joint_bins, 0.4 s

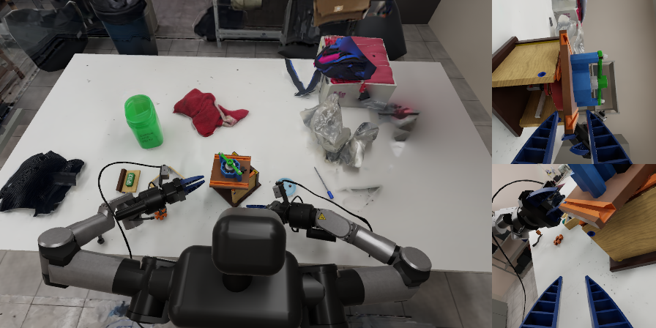R joints -22 -79 30 -135 51 -22 69, 296 -16 104, 24 94 -26, 66 -35 -67, 26. L joints -22 100 -45 -116 35 -41 -33, 387 166 141, 50 -86 -3, -4 -6 100, 32. Camera -130 -32 1051, 55 3 -83, 5 -100 0

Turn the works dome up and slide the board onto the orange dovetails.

120 130 135 130 134 131 130 69 129 121 127 128 129 128 128 82
